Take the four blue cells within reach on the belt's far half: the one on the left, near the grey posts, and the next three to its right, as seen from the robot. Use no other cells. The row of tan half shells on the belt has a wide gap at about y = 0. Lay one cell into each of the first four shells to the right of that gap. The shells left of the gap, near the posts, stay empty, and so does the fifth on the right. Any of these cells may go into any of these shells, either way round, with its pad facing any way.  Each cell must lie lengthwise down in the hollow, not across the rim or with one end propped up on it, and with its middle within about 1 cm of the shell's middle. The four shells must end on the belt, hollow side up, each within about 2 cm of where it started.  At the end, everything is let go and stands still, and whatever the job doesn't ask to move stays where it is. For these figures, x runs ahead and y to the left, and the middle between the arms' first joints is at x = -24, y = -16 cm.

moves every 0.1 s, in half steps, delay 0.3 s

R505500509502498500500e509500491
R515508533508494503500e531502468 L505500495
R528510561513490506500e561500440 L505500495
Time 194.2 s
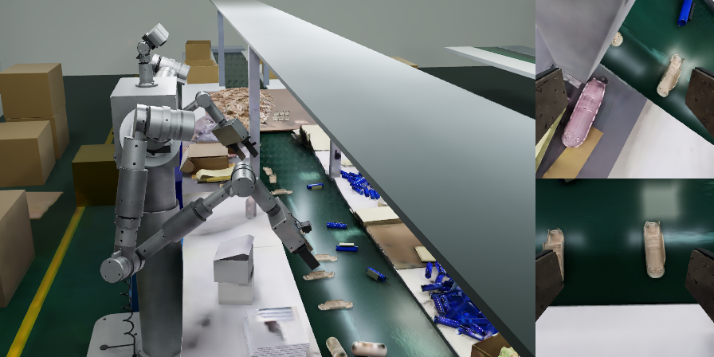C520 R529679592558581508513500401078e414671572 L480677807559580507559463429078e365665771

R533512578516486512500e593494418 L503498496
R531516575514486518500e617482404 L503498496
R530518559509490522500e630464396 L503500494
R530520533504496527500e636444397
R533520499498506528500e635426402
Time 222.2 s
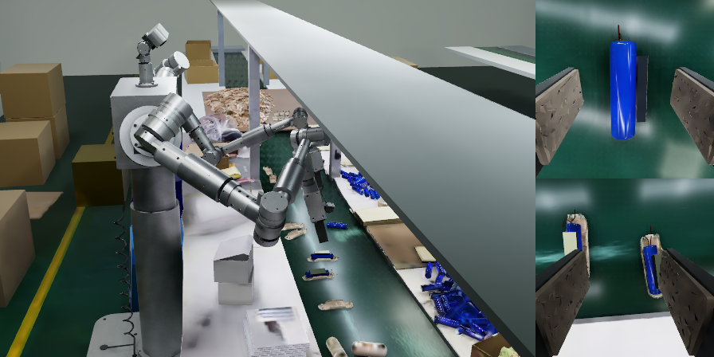C520 R539682631526596502505500400043e499636546 L547704800524597509535500406055e447668788

L500504500500500500490
L500502500500500500490
L500500500500500500490
L500500500500500500490
L500500500500500500490
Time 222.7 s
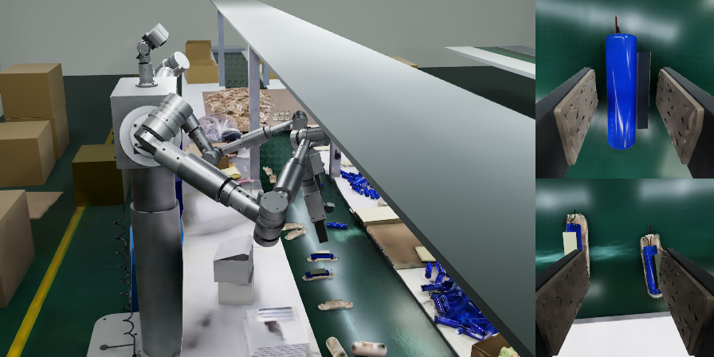C520 R539682631526596502505500400043e499636546 L547706800524597509535500406036e446669788

L500500502500500500490
L500500500500500500490
L500500500500500500495
L500500500500500500495
L500492500500500500495
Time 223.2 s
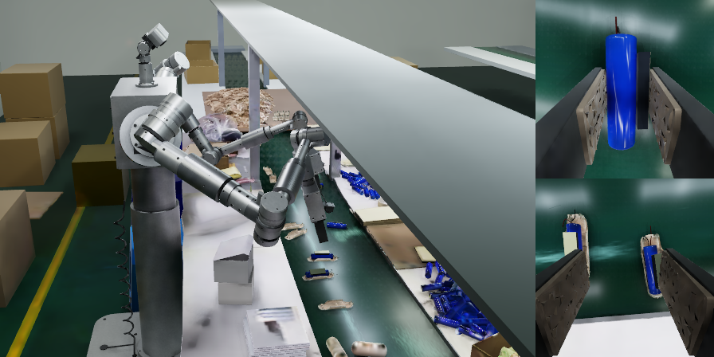C520 R539682631526596502505500400043e499636546 L547706800524597509535500406025e446669788

L500484500500500500505
L500478500
L502472500
L502476500
L500476500
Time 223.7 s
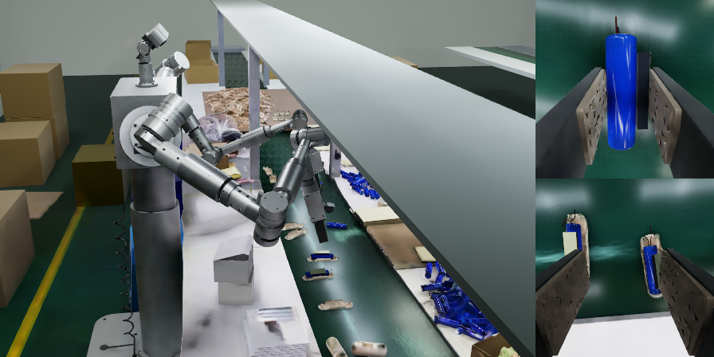C520 R539682631526596502505500400043e499636546 L547705800524597509535500406025e446668788

L500472498
L502476498
L502488500
hold
hold
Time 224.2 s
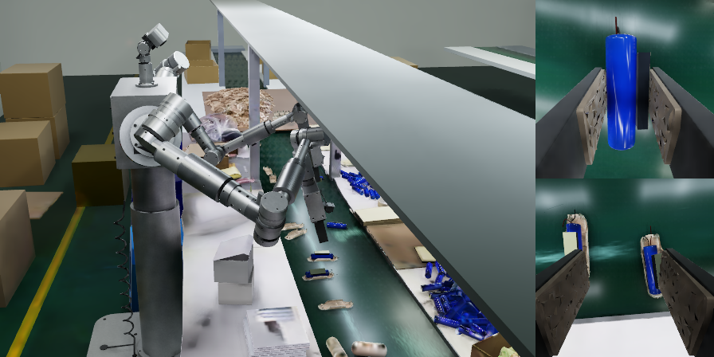C520 R539682631526596502505500400043e499636546 L547698800524597509535501406025e449667788

hold
L501498490e500500500
L507488463498502498500e504498499
L515478425497502493500e508494497
L518472391497502493500e513490496
L510470364495504495500e519486495
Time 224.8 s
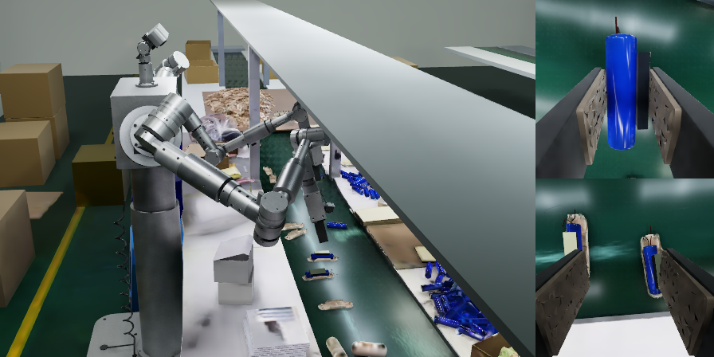C520 R539682631526596502505500400043e499636546 L548697798524597509534500406025e450667788

L498470346495504495500e521486493
L482478334496504497500e522484489
L462488331e522482487
L443498336500504500500e522482487
L427510350502504502500e520484487
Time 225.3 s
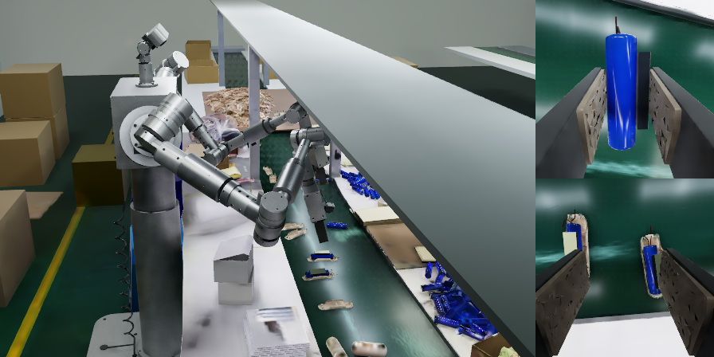C520 R539682631526596502505500400043e499636546 L549689764529596504533494406025e454664787

L418520369503504505500e518484484
L415526393505502505500e516484484
L417530417505500505500e514486486
L428530439507500505500e512490490
L447524460506500503500e507492491
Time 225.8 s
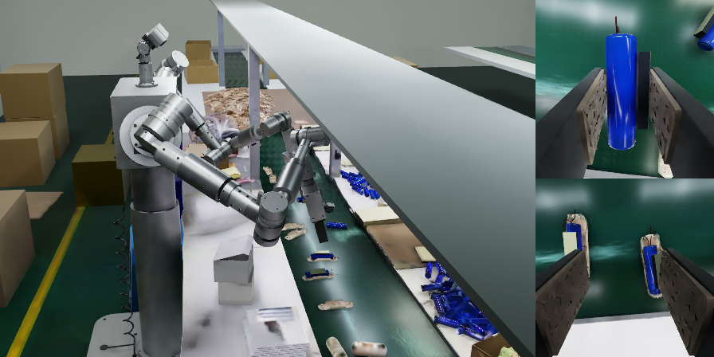C520 R539682631526596502505500400043e499636546 L531691723527596504532495405025e460659783

L469514479e503496496
L489506494e500498498
L500500500
hold
hold
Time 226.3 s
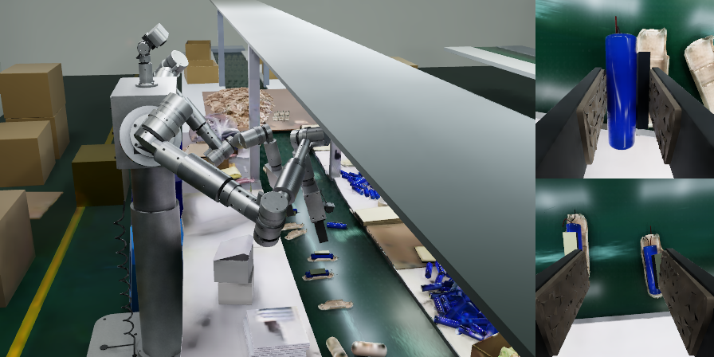C520 R539682631526596502505500400043e499636546 L517697710525597508531500405025e462657780

hold
L501504490
L507508483502502500500
L509510481
L507510481
L505512482
L505514482
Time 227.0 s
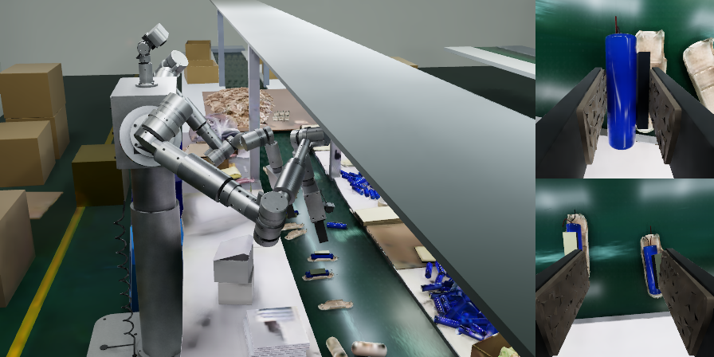C520 R539682631526596502505500400043e499636546 L518698709524597509532500405025e462657779

L503508490
L503508496
L503514496
L500512498e505496509
L500508500e507496509
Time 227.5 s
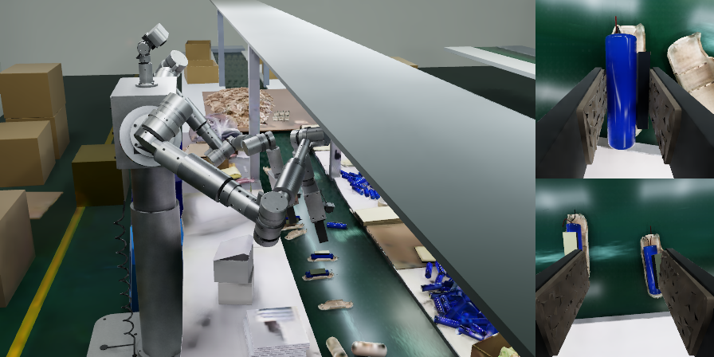C520 R539682631526596502505500400043e499636546 L519701705524597509531501405025e463656776

L502504502500502500514
L500500500500500500512
hold
hold
hold
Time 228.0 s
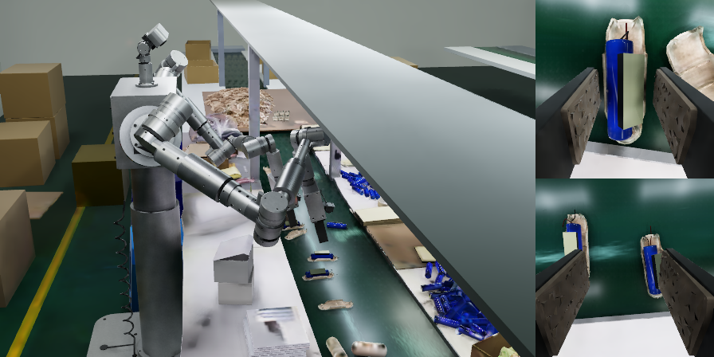C520 R539682631526596502505500400043e499636546 L519704704524597508531500405036e464655777

hold
L500492500500500500506
L500484500500500500506
L500478500
L500474500
L500472500
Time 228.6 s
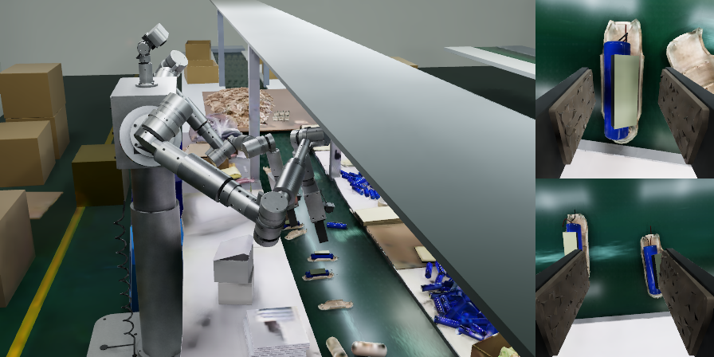C520 R539682631526596502505500400043e499636546 L519703705525597508531501405042e464655777

L500472498
L500484498
L500494500
hold
hold
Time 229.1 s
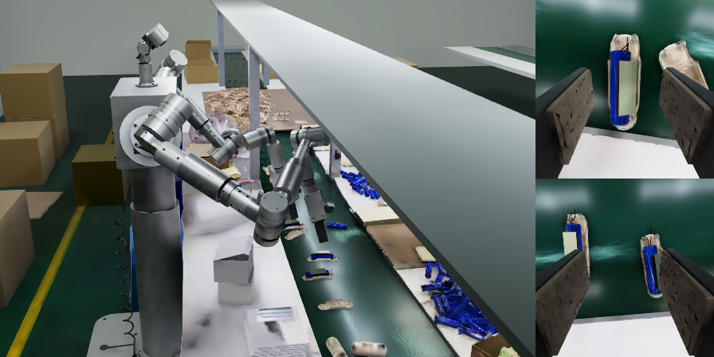C520 R539682631526596502505500400043e499636546 L520696705525596509531501405042e466653776

hold
L508500499500502500500e502498500
L527502498500508500500e507494497
L549502497500516500500e513488494
L567502496500522502500e520480491
L581502496500524502500e526474488
L590500495500528500500e526472486
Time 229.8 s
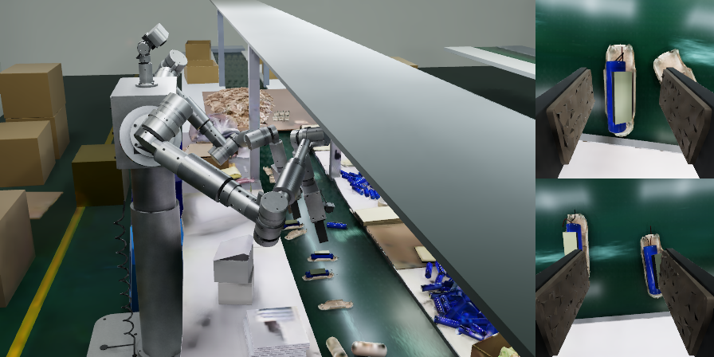C520 R539682631526596502505500400043e499636546 L523696704525597507526501404042e467652776

L591498497500530500500e526470486
L585498498500528500500e526470486
L577496499498526498500e522472487
L565496499498522498500e518478490
L548498501498516498500e513482492
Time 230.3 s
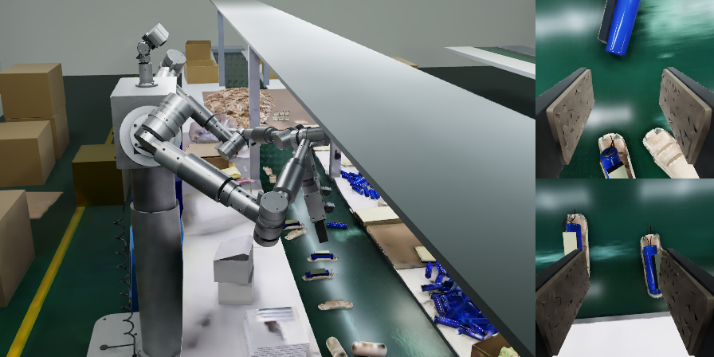C520 R539682631526596502505500400043e499636546 L546697704525597501500501400042e473646773

L526498500498510500500e507490495
L508498499e503496496
hold
hold
hold
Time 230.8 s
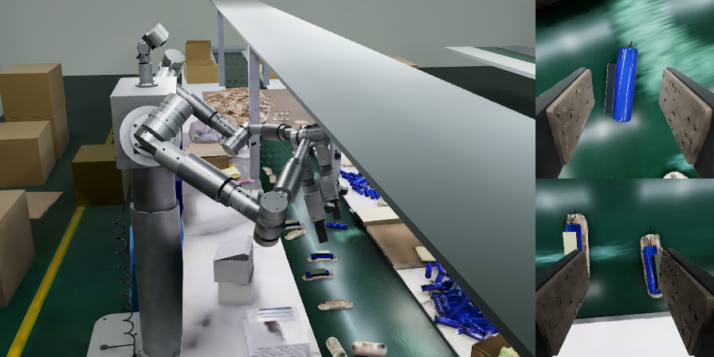C520 R539682631526596502505500400043e499636546 L559697704525597496484500401042e477641771

hold
L499510504502506498500
L499520506502512498500
L499524508500510500500
L499524506500508500500
L499526504
L500524500500502500500
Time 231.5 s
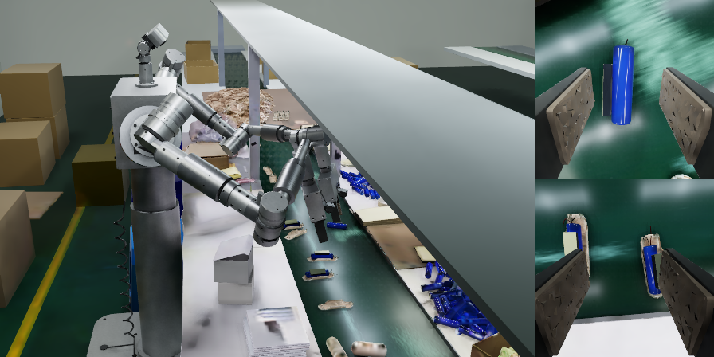C520 R539682631526596502505500400043e499636546 L558699704526596495478501402042e476642771

L500522502
L500520500
L500514500500502500495
L498508500500502500495
L500504500500500500490
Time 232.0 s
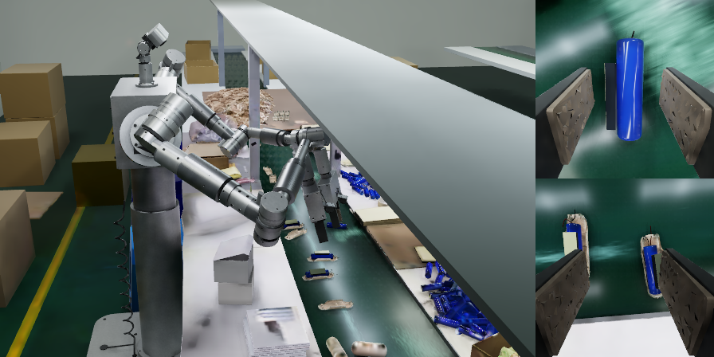C520 R539682631526596502505500400043e499636546 L559705705526596494475501403042e475644772

L500502500500498500490
L500500500500500500490
L500500500500500500490
L500500500500500500490
L500500500500500500495
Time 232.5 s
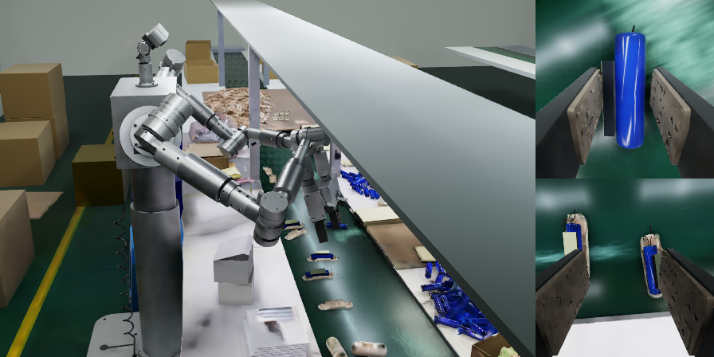C520 R539682631526596502505500400043e499636546 L559707705525597494474501403028e474645772

L500500500500500500495
L500492500500500500495
L500484500500500500505
L500478502
L500472500
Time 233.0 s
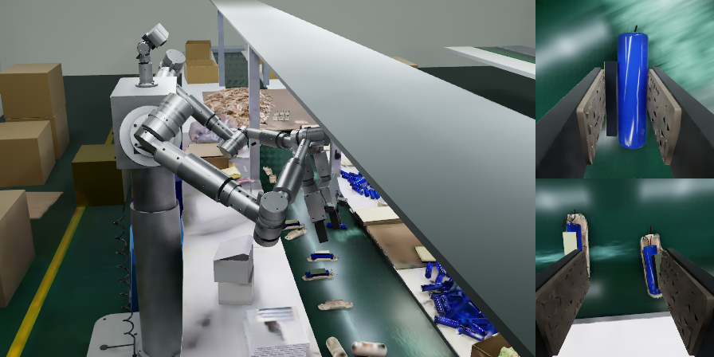C520 R539682631526596502505500400043e499636546 L559707705525597494474501403025e474644772

L500476500
L500476498
L502474500e513486508
L502476500e511486508
L502486502
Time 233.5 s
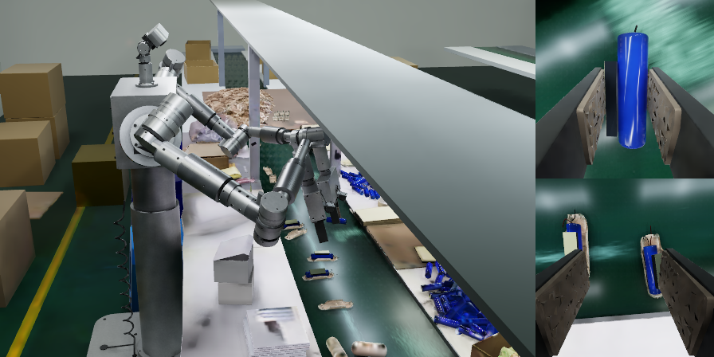C520 R539682631526596502505500400043e499636546 L558701705526597494474501404025e475643773

hold
hold
hold
L498500498500498500500e500500498
L493500495500494502500e500500498
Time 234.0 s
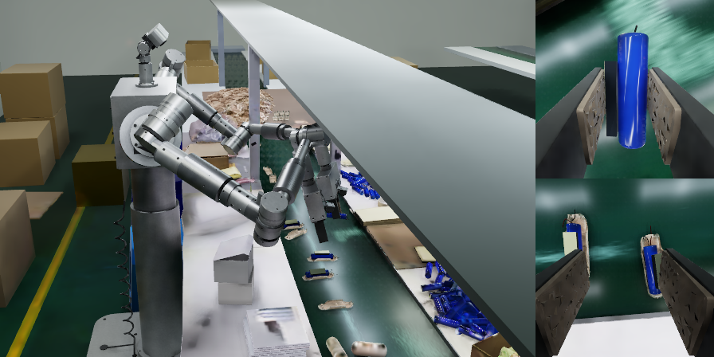C520 R539682631526596502505500400043e499636546 L558697705526596494474501403025e477641774

L485500492500490502500e500500498
L477500489500484502500e499500496
L471500488497478504500e497502495
L466500485497476504500e497500493
L460500484499474504500e499500492
L456500483501470504500e499498490
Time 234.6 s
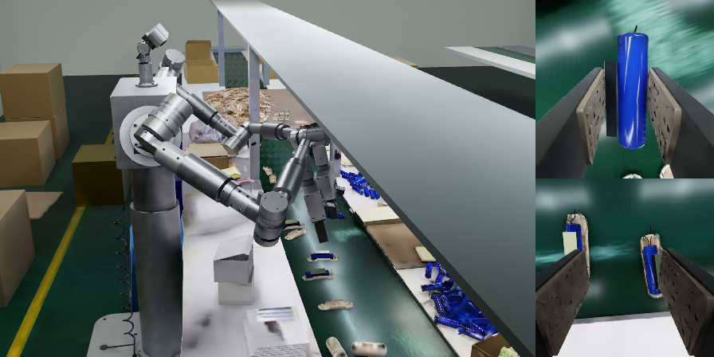C520 R539682631526596502505500400043e499636546 L555696704525597496485500401025e477641773

L454500483501466504500e497498490
L452500485500466502500e497500490
L449500487500466502500e497502492
L447502486502466502500e497500490
L447502488502466500500e498500488
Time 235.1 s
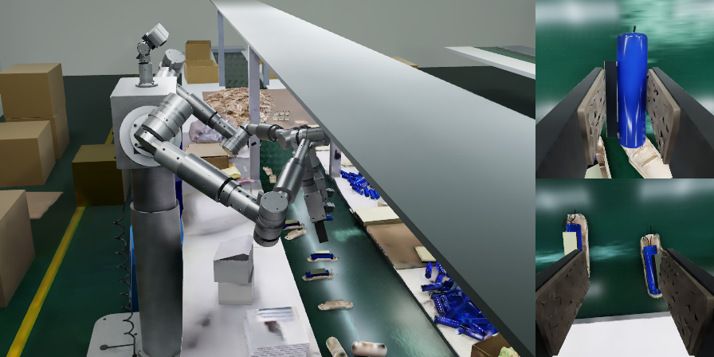C520 R539682631526596502505500400043e499636546 L544696699522598502515499401024e477641771

L449500491502466498500e497500490
L452500493502466498500e497498490
L454502493504470499500e497498490
L458502496505472497500e497500490
L464500497503474496500e497500493
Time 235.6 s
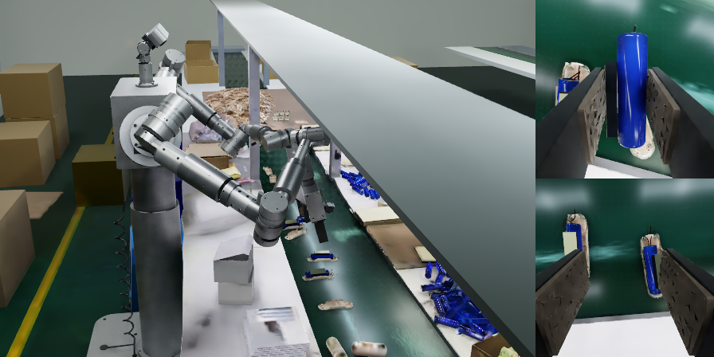C520 R539682631526596502505500400043e499636546 L530696696519598510547500412024e476641768

L470500498503480496500e497500495
L474500498503484496500e497502495
L482500499500488498500e498502498
L490500501500494500500e500500500
Le500500500
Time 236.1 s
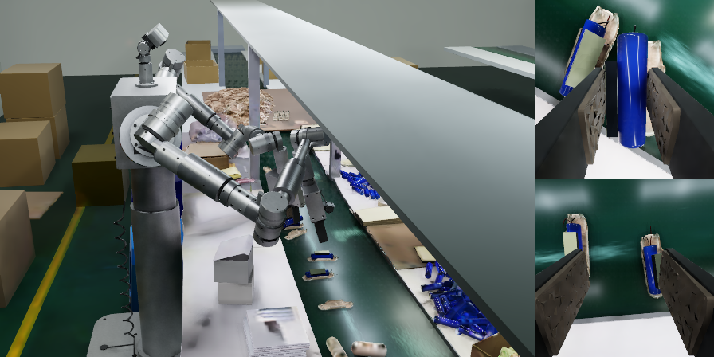C520 R539682631526596502505500400043e499636546 L520697695519597517567500426024e475641766

hold
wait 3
L505504493
L512510488
L512510486
L512510486
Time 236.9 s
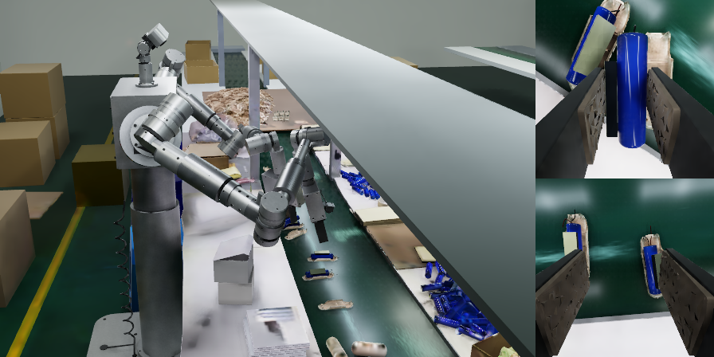C520 R539682631526596502505500400043e499636546 L518697695518597518570500429024e475641765

L510512487
L510514489e509486495
L505516493e508486499
L503516496
L502512498
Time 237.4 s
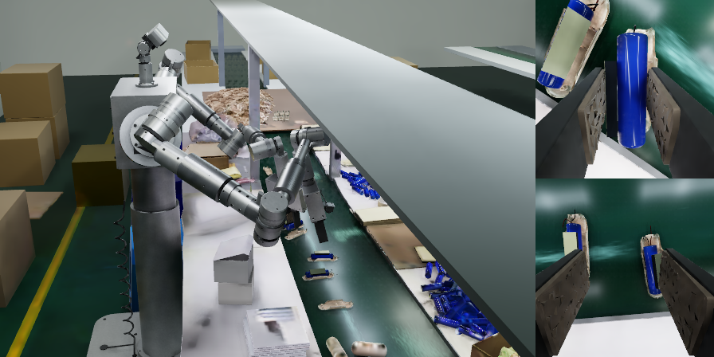C520 R539682631526596502505500400043e499636546 L521700692518597518570500429024e475639762

L500508500
L500504500500500500514
L500502500500500500512
hold
hold
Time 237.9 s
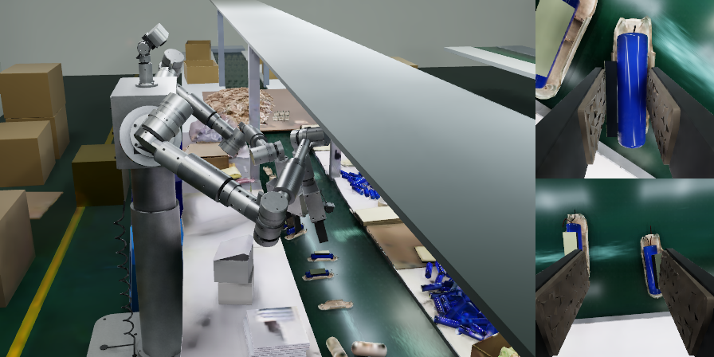C520 R539682631526596502505500400043e499636546 L522703691518597518570500429029e476638762

hold
hold
L500492500500500500506
L500484500500500500506
L500478500e516482504
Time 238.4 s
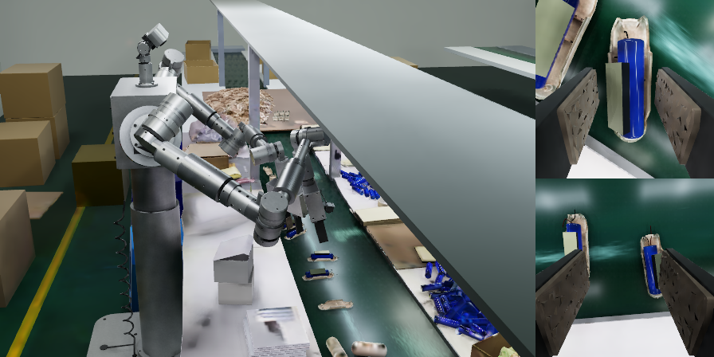C520 R539682631526596502505500400043e499636546 L522703691518597518570500429036e476638762

L500472498e518478505
L502470500
L500472500
L502484500
L502496500
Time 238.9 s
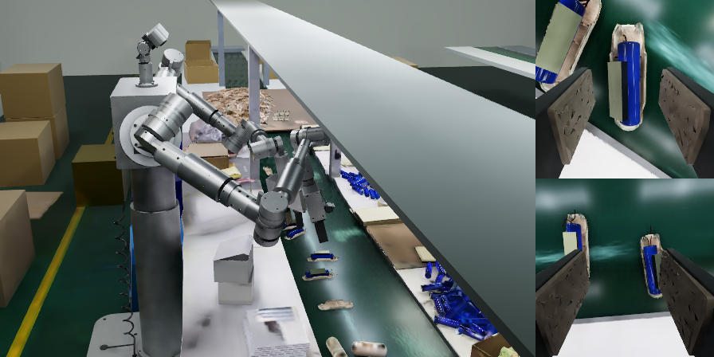C520 R539682631526596502505500400043e499636546 L521698690518597518570500428042e478635762

hold
hold
L501472524e503506519
L504416573e507514551
L508408586e506516555
L506456545e502508529
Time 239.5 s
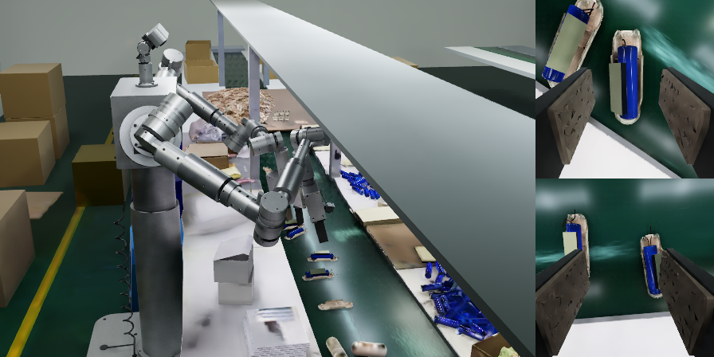C520 R539682631526596502505500400043e499636546 L521694691518597518570500428042e479634763

L501494510
hold
hold
hold
hold
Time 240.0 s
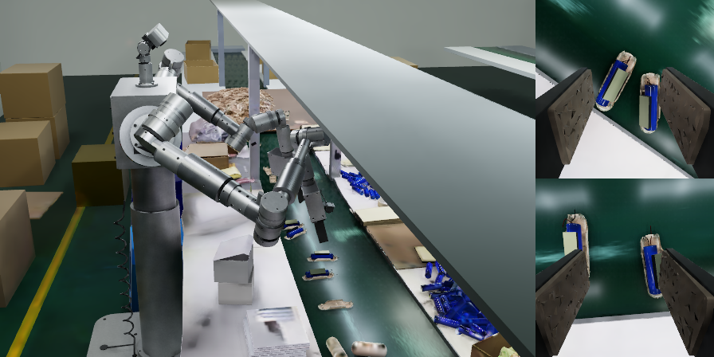C520 R539682631526596502505500400043e499636546 L523681704519597518571500429042e480636771

hold
hold
hold
hold
hold
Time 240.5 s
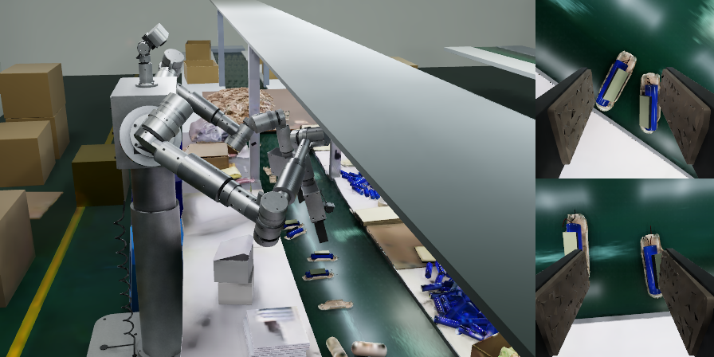C520 R539682631526596502505500400043e499636546 L523681704519597518571500429042e480636771

hold
hold
hold
hold
hold
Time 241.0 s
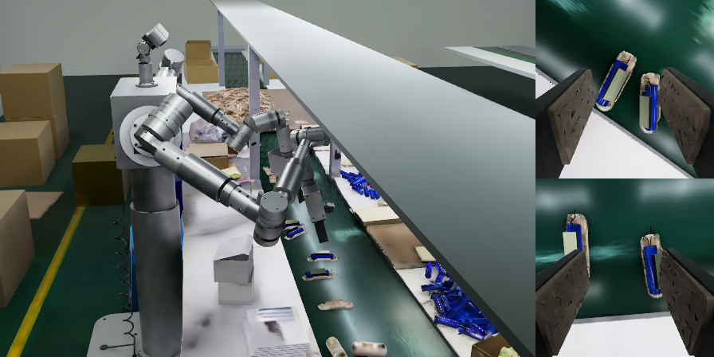C520 R539682631526596502505500400043e499636546 L523681704519597518571500429042e480636771

done
